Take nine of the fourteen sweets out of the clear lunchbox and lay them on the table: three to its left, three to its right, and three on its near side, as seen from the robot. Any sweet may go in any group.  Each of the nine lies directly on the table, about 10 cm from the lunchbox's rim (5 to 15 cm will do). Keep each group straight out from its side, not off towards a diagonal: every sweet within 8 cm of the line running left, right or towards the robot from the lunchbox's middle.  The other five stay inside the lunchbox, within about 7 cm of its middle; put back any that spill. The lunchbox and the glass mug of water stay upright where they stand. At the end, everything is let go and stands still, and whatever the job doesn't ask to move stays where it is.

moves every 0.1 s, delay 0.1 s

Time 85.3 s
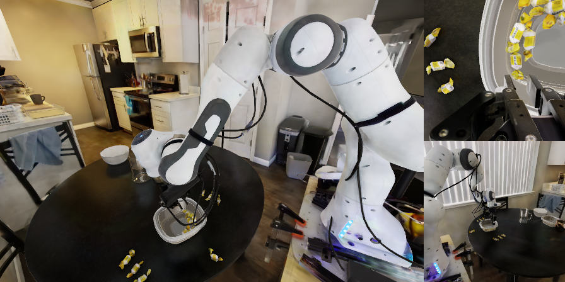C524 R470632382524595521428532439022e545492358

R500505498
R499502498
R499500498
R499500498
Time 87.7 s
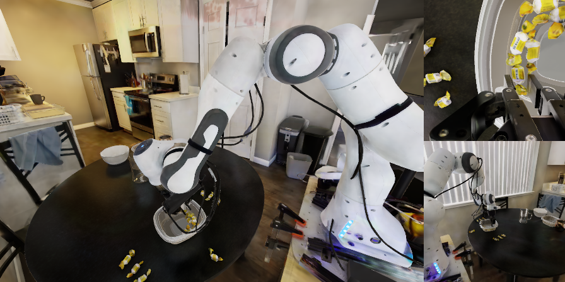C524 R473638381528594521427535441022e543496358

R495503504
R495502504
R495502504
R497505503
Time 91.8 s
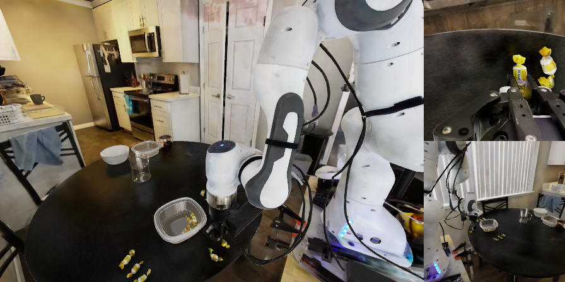C524 R508639347501600499426500433014e562474354

R499503499
R497497500
R498495500501497501490
R499495500501497501490
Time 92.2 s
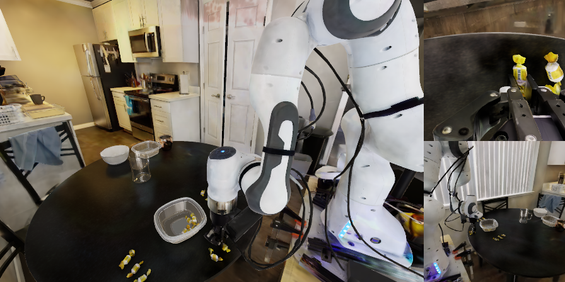C524 R507640347500600499426500433014e559477354

R501498499
R501501500
R502503500
R502505501
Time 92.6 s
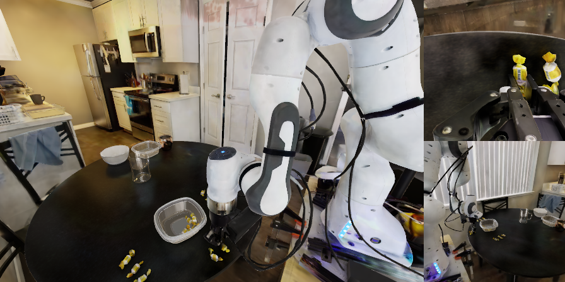C524 R507640346500600500427500432014e559477353

R502505501
R502505501
R502504501
R502503500
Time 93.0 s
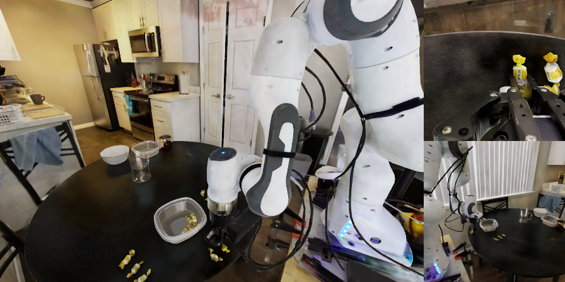C524 R507641347500600500427500432013e559477353

R501503500
R501502500
R501502501
hold
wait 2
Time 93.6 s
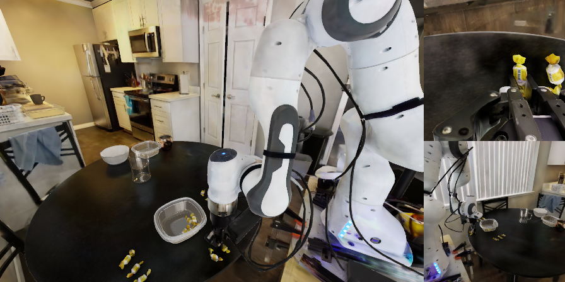C524 R507642347500600500428500431013e558478353

hold
hold
R500499500500500500514
R500499500500500500509
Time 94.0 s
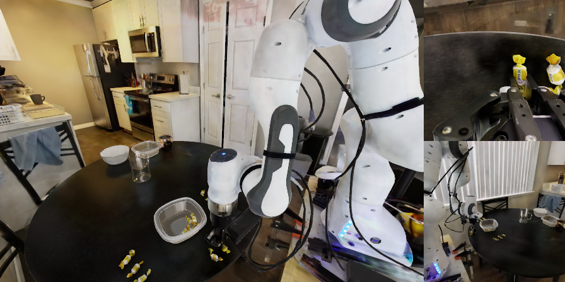C524 R507642347500600500428500431017e558478353

R500498500500500500509
R500498500
R504484500
R508470501
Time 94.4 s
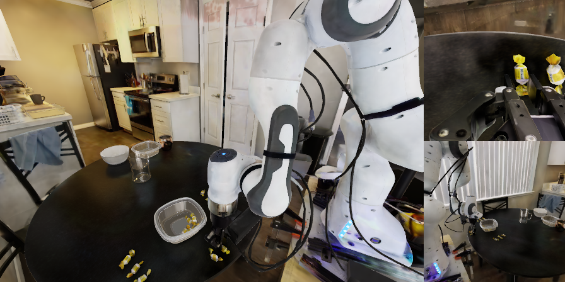C524 R507642347500600500428500431022e560476353

R500450507501500499500
R493433514502499497500
R474436526503496495500
R457446535504495494500
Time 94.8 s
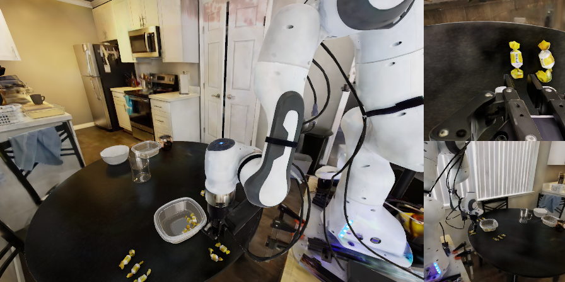C524 R503629351500600502429501429022e565472354

R445466541505494493500
R438485543505493492500
R436505545505493491500
R434520545504494491500
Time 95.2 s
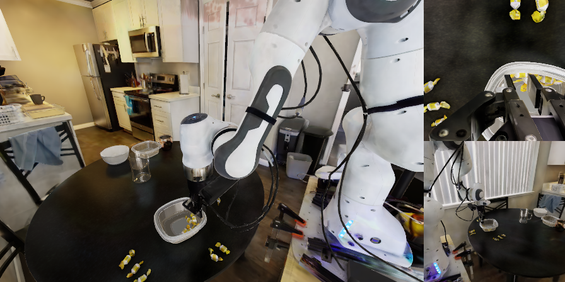C524 R483619366504600509435509425022e565473357

R450533535503496493500
R466540524501497494500
R484536512500498495500
R493527504500499496500
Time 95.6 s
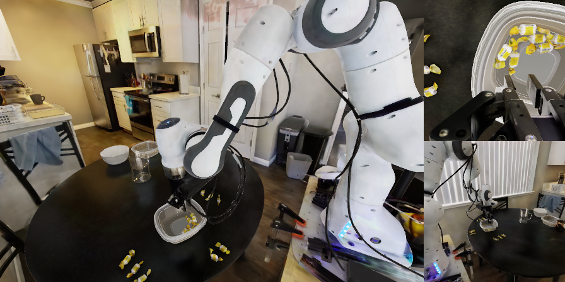C524 R474629374507599511437513423022e555482360

R496513500
R496504499
R497498499
R498497498
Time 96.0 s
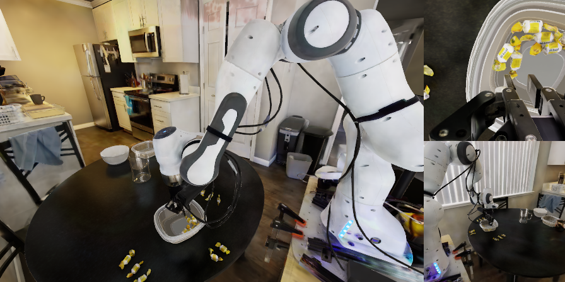C524 R473632374508599511438514423022e551485361

R500498498
R500498498
R501501498
R502504499
R502505499
R502504499
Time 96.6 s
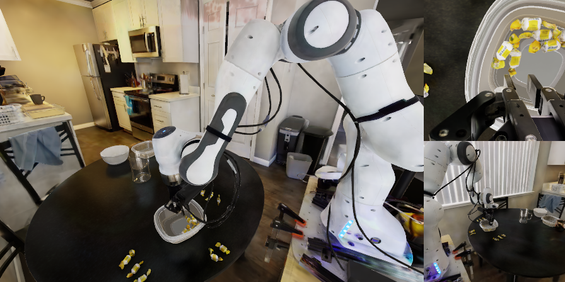C524 R473632374508599511438514423022e551485361

R501503499
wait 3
R501504500
R501506500
R501508500
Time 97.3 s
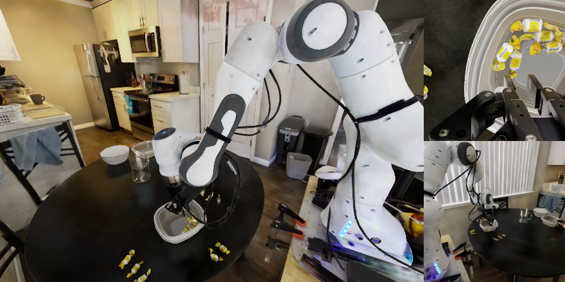C524 R473634374509599511438514423022e550486361

R501509501
R501510502
R500509502
R499510503500501501500
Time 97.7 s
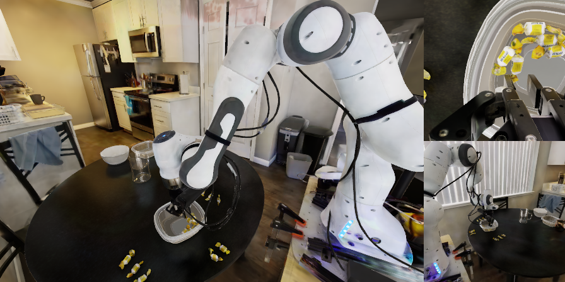C524 R474636374510599511438515423022e549487361

R499510503
R498510503
R497507503
R496505502
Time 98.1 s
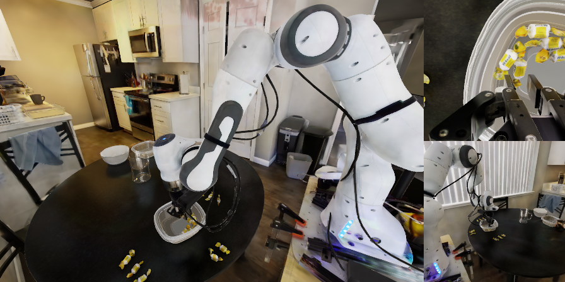C524 R475638375511599511438516423022e548488361

R496503502500501503500
R496502502500501503500
R497501502
R497501501
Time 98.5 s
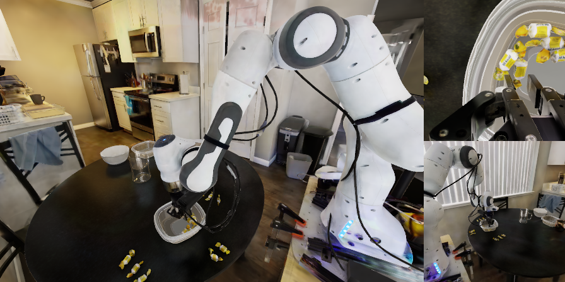C524 R474639375510599511438515423022e548489361

R498504501
R499506500
R501508500
R501509500
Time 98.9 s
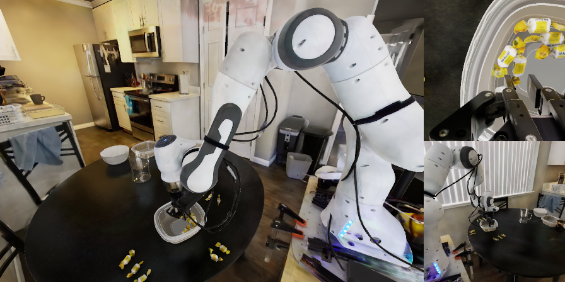C524 R474640375509599511438514423022e547490362

R501508500
R501507500
R500505500
R500504500
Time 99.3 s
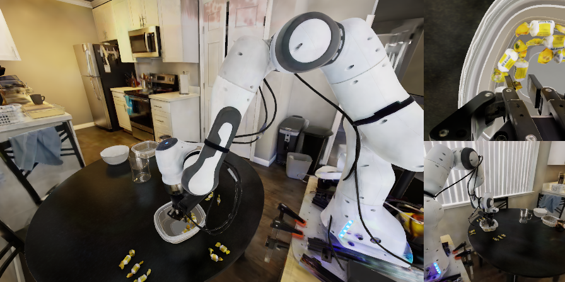C524 R474642375509599510438514423022e546491362

R499502500
hold
R499500500500501500478
R499500500500501500478
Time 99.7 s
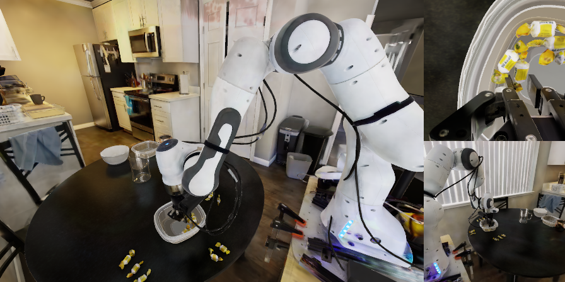C524 R474643375509599510438514423016e546491362

R499501500500501500481
R499501500500501500487
R499501500500501500487
R500501500500501500487
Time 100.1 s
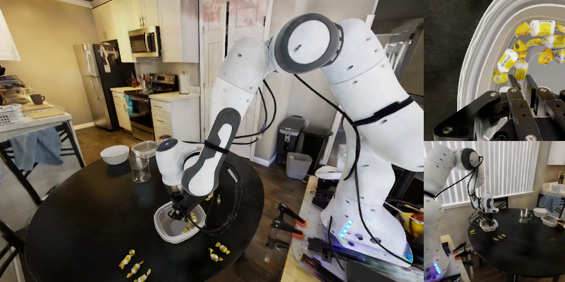C524 R474643375509599510437514423013e546491362

hold
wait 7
R504486498
R508471496
R514448490
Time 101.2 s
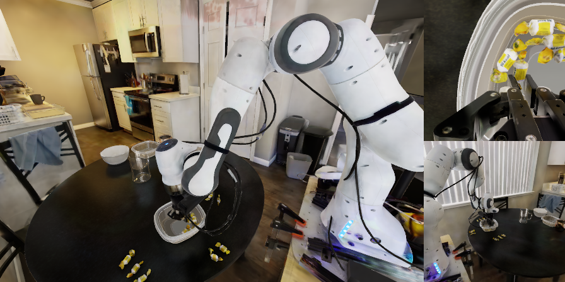C524 R473641375508599511437513424013e549488361

R521426485499500500490
R542425475497500501490
R562432467495501502490
R581453461494502502490
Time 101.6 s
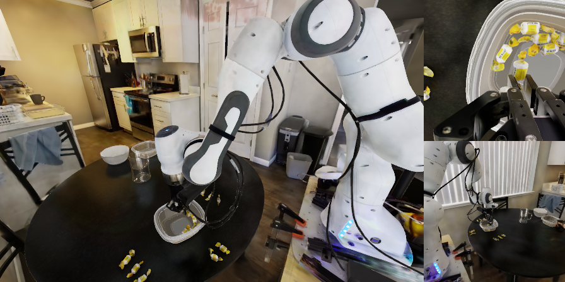C524 R477627371506599510437512423013e556480360

R590470460493502503490
R589489462493502504490
R587502464493502505490
R571524472494501505490
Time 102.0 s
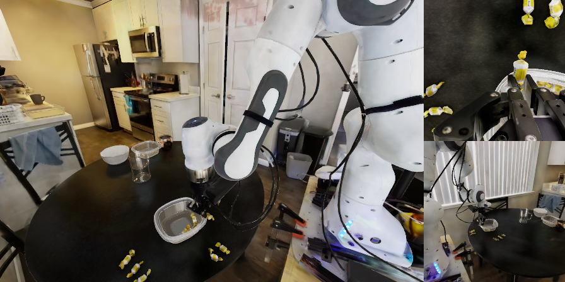C524 R499624360504600504436506424013e568471357

R555542479495501505490
R534545488497502503490
R518545494
R506530498
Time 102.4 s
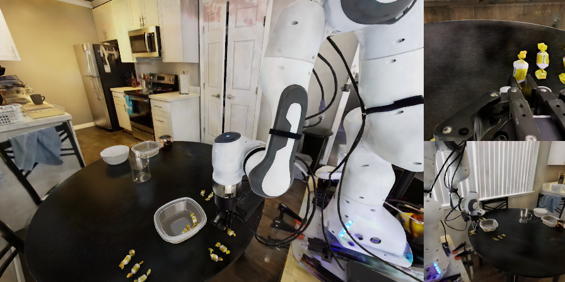C524 R513637354501600500435501424013e566472357

R500516500
R497504501
R496497502
R497495501
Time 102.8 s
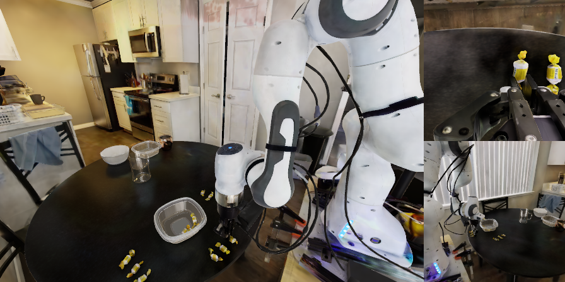C524 R513641354501600500434500425013e561476357

R500496500
R502499500
R502502500
R502504501
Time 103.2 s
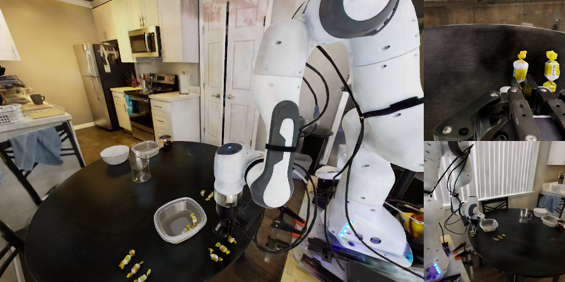C524 R512641354500600500434500425013e561476356

R503506500
R503507500
R503506500
R503506499
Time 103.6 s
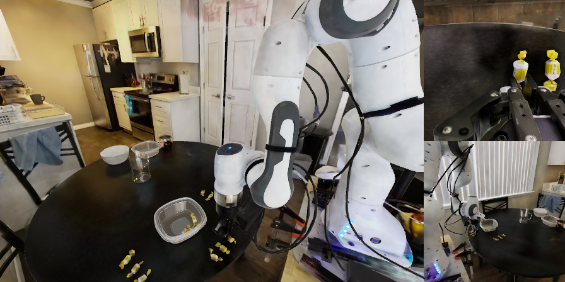C524 R512641354500600500434500424013e560476356

R503505500
R503505500
R503504500
R502504500
R502503500
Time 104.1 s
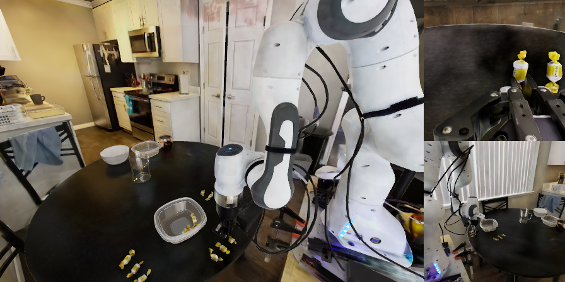C524 R513642354500600500434500425013e560477356

hold
hold
hold
hold
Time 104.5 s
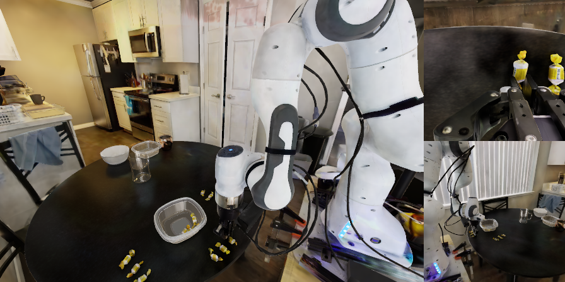C524 R513643354500600500434500425013e559477356

hold
R499499500500499500514
R499498500500499500511
R499498500500500500511
R499497500
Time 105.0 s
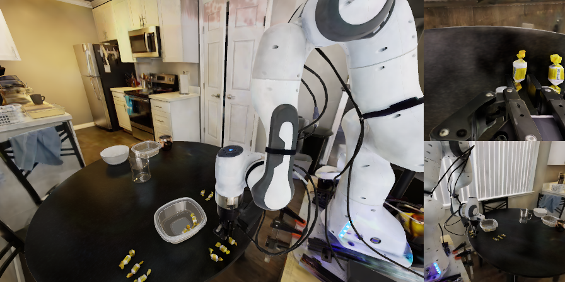C524 R513643354500600500435500424024e559477356

R504483500
R509469500
R510449500500500500540
R512433500500500499540
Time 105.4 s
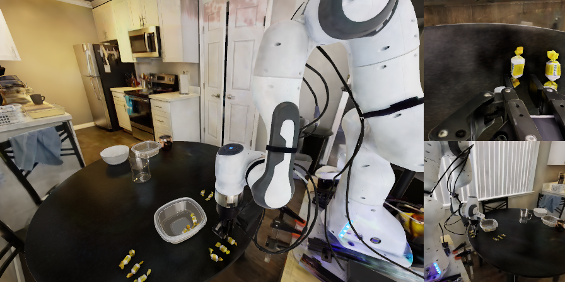C524 R512639354499600500434499425027e564473356

R512425500500500499540
R512423501500499499540
R514435500500499498540
R515448499500499498532
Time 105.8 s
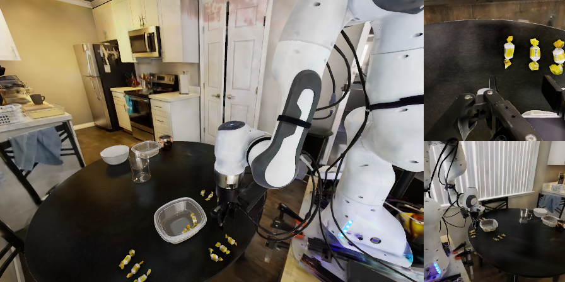C524 R512617355498600501434499425070e582464354

R515468498499499498522
R514483497499499498513
R513493497
R512498496498499497500
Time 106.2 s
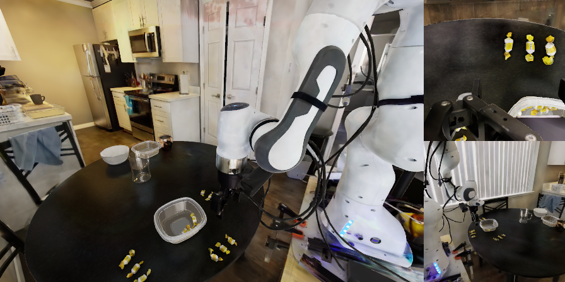C524 R513612355498600501434500425087e591461352

R510498496498499497500
R509498496
R506494497
R504491498
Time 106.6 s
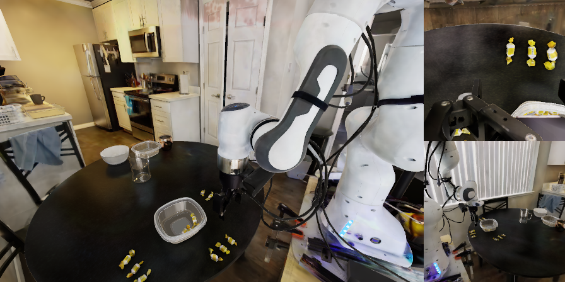C524 R515612354500600500435500424087e592460351

R502492499
R502495500
R502497500
R502499500
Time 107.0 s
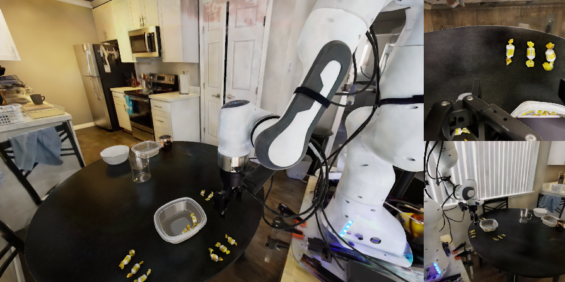C524 R515610354500600500435500424087e594460351

hold
hold
hold
hold
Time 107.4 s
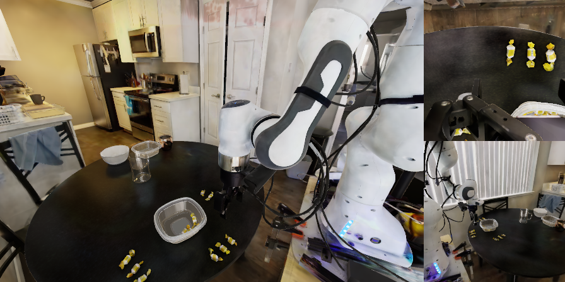C524 R515610354500600500435500424087e594460351

hold
hold
hold
hold
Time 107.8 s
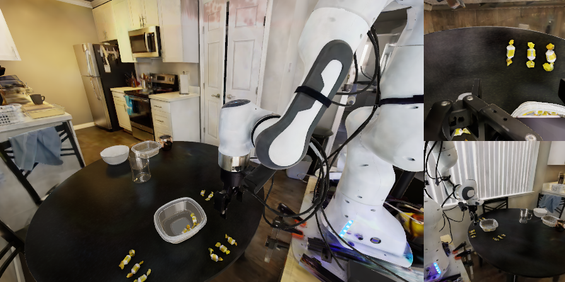C524 R515610354500600500435500424087e594460351

hold
hold
hold
hold
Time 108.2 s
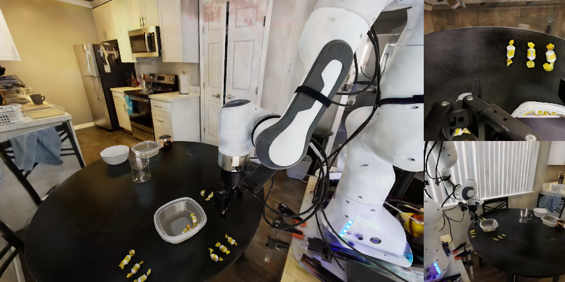C524 R515610354500600500435500424087e594460351

hold
hold
hold
hold
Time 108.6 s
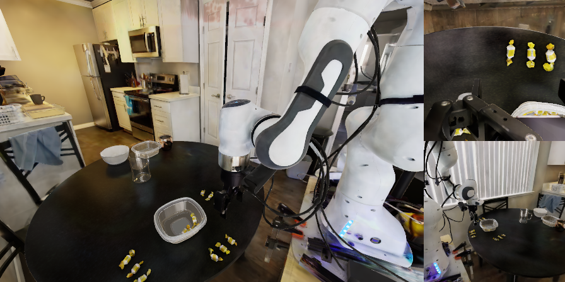C524 R515610354500600500435500424087e594460351

done
